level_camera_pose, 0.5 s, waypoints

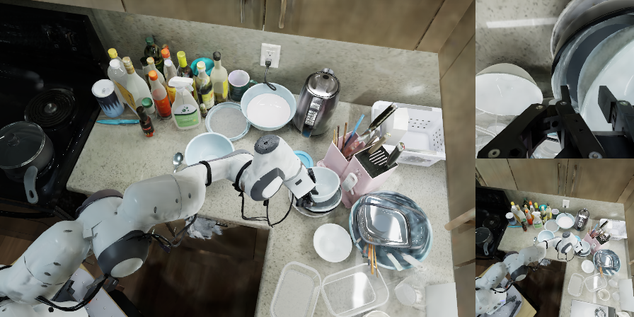R 242 1100 426, 49 86 -12, 27 -3 96, 36. Camera 1223, -1 89 46, 100 1 0
R560775357549586488527497596036

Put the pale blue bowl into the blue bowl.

R560775356549586488527498596000
